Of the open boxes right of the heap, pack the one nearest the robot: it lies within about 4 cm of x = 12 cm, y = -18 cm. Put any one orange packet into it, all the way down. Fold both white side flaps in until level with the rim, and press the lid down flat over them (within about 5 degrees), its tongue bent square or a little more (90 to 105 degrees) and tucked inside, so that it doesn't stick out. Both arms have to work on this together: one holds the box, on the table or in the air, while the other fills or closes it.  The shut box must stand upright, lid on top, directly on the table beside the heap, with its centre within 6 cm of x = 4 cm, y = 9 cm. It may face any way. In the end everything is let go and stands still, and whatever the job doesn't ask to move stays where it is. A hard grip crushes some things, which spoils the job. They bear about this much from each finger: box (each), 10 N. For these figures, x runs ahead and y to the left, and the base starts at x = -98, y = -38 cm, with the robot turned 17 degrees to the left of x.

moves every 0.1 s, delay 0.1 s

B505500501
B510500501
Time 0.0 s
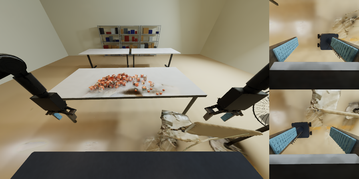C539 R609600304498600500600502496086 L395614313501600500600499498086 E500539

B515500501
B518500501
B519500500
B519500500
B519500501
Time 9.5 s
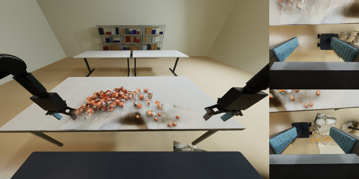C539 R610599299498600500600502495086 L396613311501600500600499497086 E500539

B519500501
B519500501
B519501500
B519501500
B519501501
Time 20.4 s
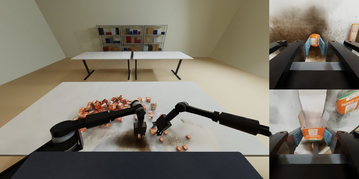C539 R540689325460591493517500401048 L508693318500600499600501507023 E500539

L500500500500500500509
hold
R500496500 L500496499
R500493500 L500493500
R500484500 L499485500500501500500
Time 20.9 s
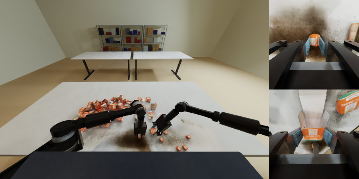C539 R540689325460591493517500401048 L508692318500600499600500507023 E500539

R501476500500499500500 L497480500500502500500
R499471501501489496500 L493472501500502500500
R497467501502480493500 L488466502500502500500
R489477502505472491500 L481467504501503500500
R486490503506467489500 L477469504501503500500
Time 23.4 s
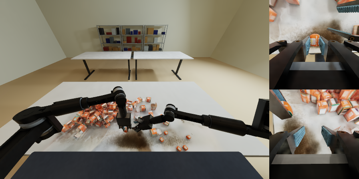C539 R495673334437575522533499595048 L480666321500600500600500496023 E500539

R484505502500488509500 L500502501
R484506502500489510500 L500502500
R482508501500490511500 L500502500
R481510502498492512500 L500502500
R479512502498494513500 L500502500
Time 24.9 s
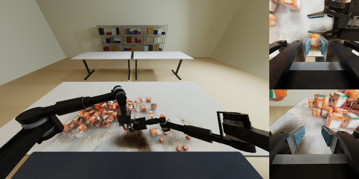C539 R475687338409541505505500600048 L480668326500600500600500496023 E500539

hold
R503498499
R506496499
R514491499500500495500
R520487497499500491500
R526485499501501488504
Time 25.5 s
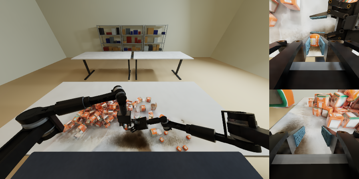C539 R478685337411545504505502600048 L480668326500600500600500496023 E500539

R529485499501502486500
R528486499501506487505
R526488500502509488500
R523490499501510488500
R520491501501510489500
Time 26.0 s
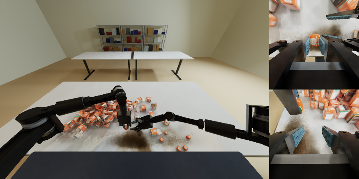C539 R491678335424564512518503598051 L480668326500600500600500496023 E500539

R518492500501511490500
R518493500500512491500
R519493500499514490500
R521493499497517489500
R524492499496521488500
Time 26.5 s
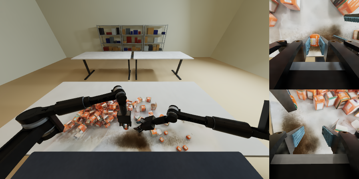C539 R502675334443578526544503590051 L480668326500600500600500496023 E500539

R527493498494525487500
R527494498492528487505
R527495497490531488505
R525496496488531490505
R524498496487531491500
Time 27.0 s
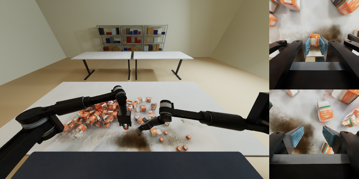C539 R516673332478592531584502554054 L480668326500600500600500496023 E500539

R523499496486531494500
R523499496486532496500
R523499496486533498500
R521499495486532499500
R521499496486533502500
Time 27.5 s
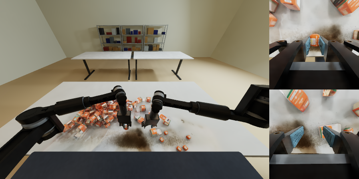C539 R529673329500599511600501494055 L480668326500600500600500496023 E500539

R520499496486533504500
R519499496487533505505
R519499497488533506505
R518500498489534508505
R517500498490535510500
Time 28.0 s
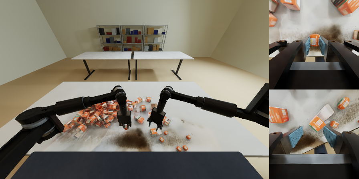C539 R539672327490599488577500436058 L480668326500600500600500496023 E500539

R515500498492532510500
R514500499494529509500
R510500500496524508500
R506500500497520507500
R503500500498515506505
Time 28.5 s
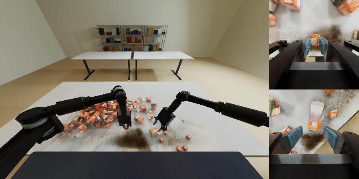C539 R545672327467594489533500406059 L480668326500600500600500496023 E500539

R501500500499510504505
R500500500499507502500
R500500500499504501500
hold
hold
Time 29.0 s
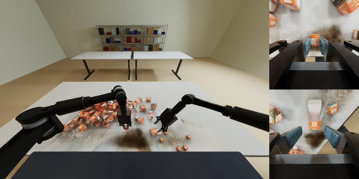C539 R546672327460591492518500402062 L480668326500600500600500496023 E500539

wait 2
R500504499
R500509498
R496519497
R492528495
R490528495
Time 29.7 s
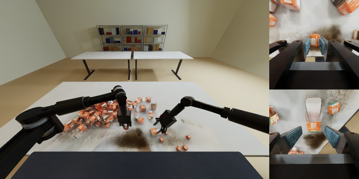C539 R544678326460591492518500402062 L480668326500600500600500496023 E500539

R490526496
R492519497
R494514498
R496508499
R498504499
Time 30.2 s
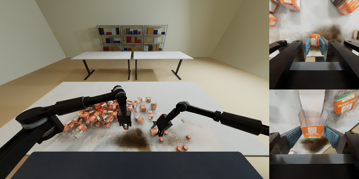C539 R540688324460591492518499402062 L480668326500600500600500496023 E500539

R499502500500501500491
R500501500500501500491
R500500500500500500493
hold
hold
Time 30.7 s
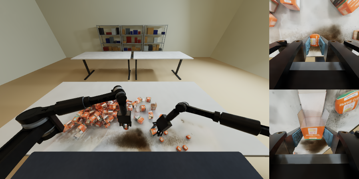C539 R540689324460591492517499402051 L480668326500600500600500496023 E500539

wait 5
R500500500500500500496
hold
hold
hold
hold
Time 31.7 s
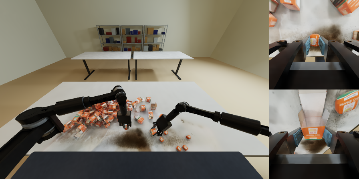C539 R540689324460591492517499402048 L480668326500600500600500496023 E500539

hold
R500500500500500500495
R500500500500500500495
hold
R500499500500500500509
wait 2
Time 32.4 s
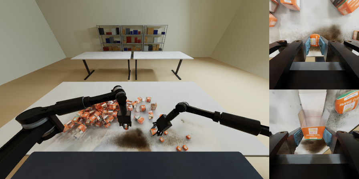C539 R540689324460591492517499402047 L480668326500600500600500496023 E500539

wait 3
R500496500
R500493500
R500484500
R500476500501499500500
R498470501502488496500
R497468501502479493500
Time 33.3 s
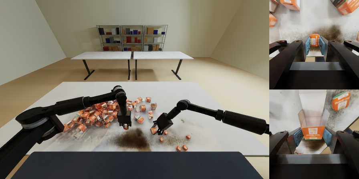C539 R540682324461592491521500402047 L480668327500600500600500496023 E500539

R490478503504472491500
R487491503506468489500
R483497503508466489500 L500499497
R482498503509466490500 L500499494
R481498503510466491500 L500500493
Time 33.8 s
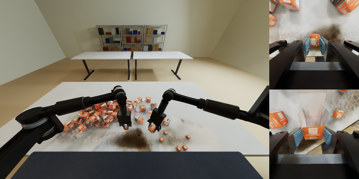C539 R535675325486598486570500429047 L481668326500600500600500496023 E500539

R481499504511466493500 L500500494
R480500505513467495500 L500500494
R480499504513468496500 L500500494
R480499504514467497500 L500500493
R479500505514467499500 L499500494
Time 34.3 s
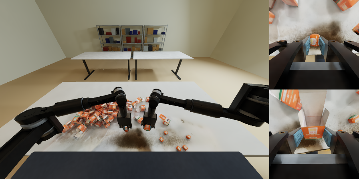C539 R525674328500600506599501484047 L481668322500600500600500496023 E500539

R478500505515467501500 L499500496
R478499504515467503500
R478500505514467505500
R478500505513469506500
R477500505513469509500
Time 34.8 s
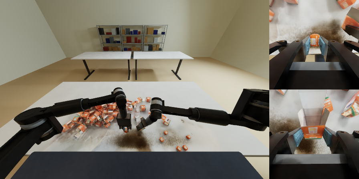C539 R512674331484594529588501547047 L481668321500600500600500496023 E500539

R477500505512469510500
R478500505510470512500
R476500504509471513500
R478501504506476513500
R482502504504481512500
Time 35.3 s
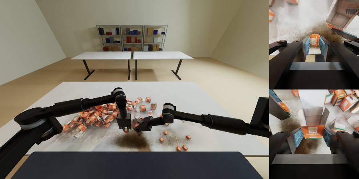C539 R499673333447580528546499589047 L481668321500600500600500496023 E500539

R484504504502485511500
R485504502501487509500
R485505502500489509500
R484505502500489510500
R483508502500490511500
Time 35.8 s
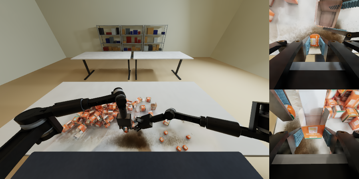C539 R491675335428568514518498598047 L481668321500600500600500496023 E500539

R481510502499491512500
R480512502499494512500
R478514502498497513500
R479515502498499512500 L500499504
R481515501498501510500 L500499508
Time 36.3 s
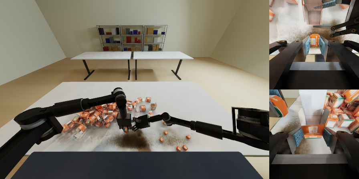C539 R481682337414550505505498600047 L481668321500600500600500496023 E500539

R485513500499501508500 L500500509
R489511500499500505500 L500500508
R494507500499500503500 L501500508
R497503499 L501499509
L500499505
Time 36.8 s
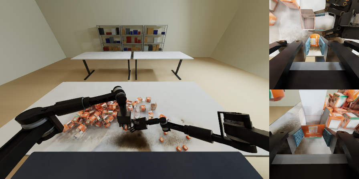C539 R475688338409541505505500600047 L480668326500600500600500496023 E500539

hold
hold
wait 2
R500502500 L501500503
R500505500 L501501506
R500506500 L500503514
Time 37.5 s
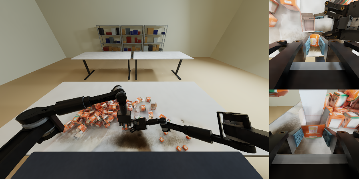C539 R475688338409541505505500600047 L480668327500600500600500496023 E500539

R500506500 L500504520
R500505500 L499507522
R500504500 L498508521
R499503500 L495506512
R499503500 L493504504
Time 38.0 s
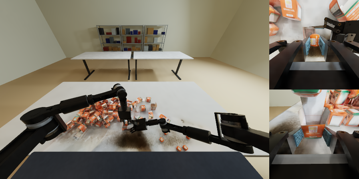C539 R475691338409540505505500600047 L480671337500600500600500496023 E500539

L490502502
L489501501
L490500500
L489500501
L489500501
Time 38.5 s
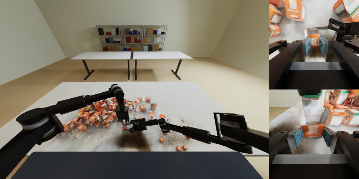C539 R475691338408540505505500600047 L475672338500600499600500496023 E500539

L489500501
L500504500
L511507500
L512512500
L508516500
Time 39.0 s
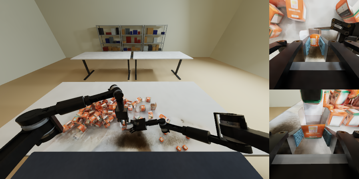C539 R475691338408540505505500600047 L475674338500600499600500496023 E500539

L503515500
L501513500
L500511500
L500508500
L500505500
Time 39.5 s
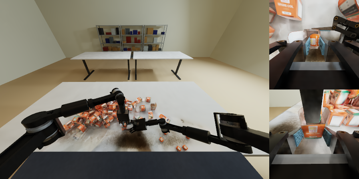C539 R475691338408540505505500600047 L476681338500600499600500496023 E500539

L500503500
L500501500500500500514
L500500500500500500512
L500500500500500500508
hold
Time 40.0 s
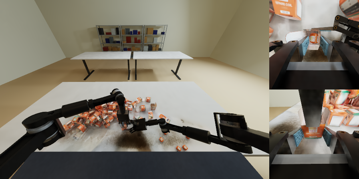C539 R475691338408540505505500600047 L476682338500600499600500496033 E500539

hold
hold
L500492499
L500485499
L500482500
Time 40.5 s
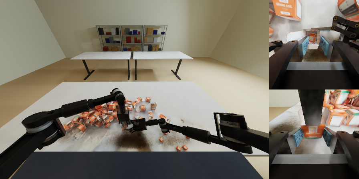C539 R475691338408540505505500600047 L477680338500600500600500496034 E500539

L500482500
L500489500500477500500
L500496500500455500500
L500499500500451500500
L500500500500450500500
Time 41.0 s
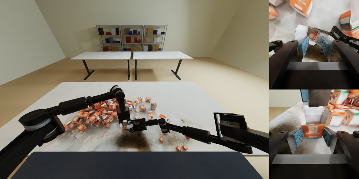C539 R475691338408540505505500600047 L477675338500600500592500539034 E500539

L499500500500450500500
L499500500499451500500
L500500500499450500539
L500500500500450500539
L500499500500472500528
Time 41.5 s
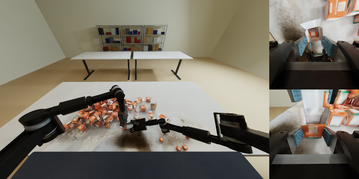C539 R475691338408540505505500600047 L476675338500600499518500598053 E500539

L500499500500495500509
hold
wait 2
L498503501
L498506501
L498507501
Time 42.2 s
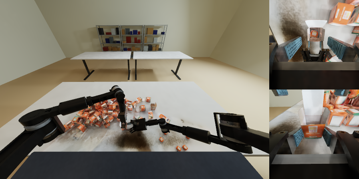C539 R475691338408540505505500600047 L476675338500600499504501600072 E500539

L498506501
L498505502
L498505502
L499504501
L499504500
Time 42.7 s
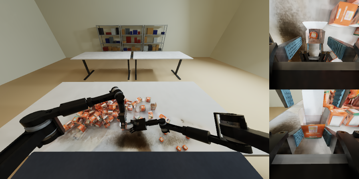C539 R475691338408540505505500600047 L475678338500600499504501600072 E500539

L499503500
L499501500500500500495
L500498500500500500495
L500499500500500500495
L500500501500500500495
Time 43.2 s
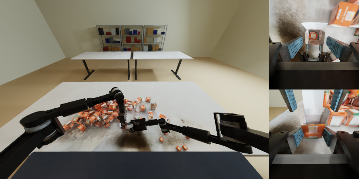C539 R475691338408540505505500600047 L475679339500600499503501600066 E500539

L500500500500500500495
L500499500500500500495
L500499500500500500495
L500500500500500500495
L500500500500500500495
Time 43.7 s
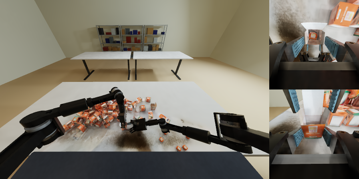C539 R475691338408540505505500600047 L475679339500600500504500600056 E500539

L500500500500500500495
L500500500500500500495
L500501500500500500495
L500501500500500500495
L500501500500500500495
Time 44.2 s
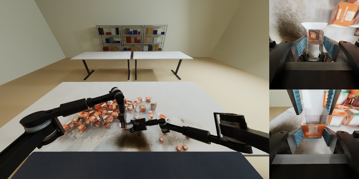C539 R475691338408540505505500600047 L475679339500600499504501600047 E500539

L500501500500500500495
L500502500500500500495
L500502500500500500495
L500503500500500500495
L500502500500500500495
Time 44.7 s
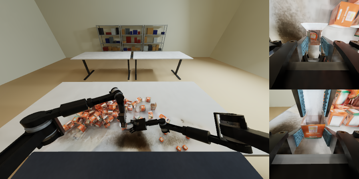C539 R474691338408540505505500600047 L475680339500600499503501600036 E500539

L500502500500500500495
L500502500500500500495
L500502500500500500495
L500502500500500500495
L500502500500500500495
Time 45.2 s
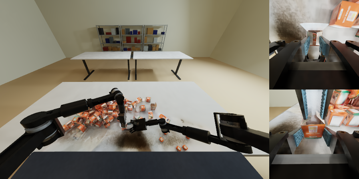C539 R474691338408540505505500600047 L474681339500600499503501600025 E500539

L500502500500501500495
L501502501500501500495
L500502500
L500501500
hold
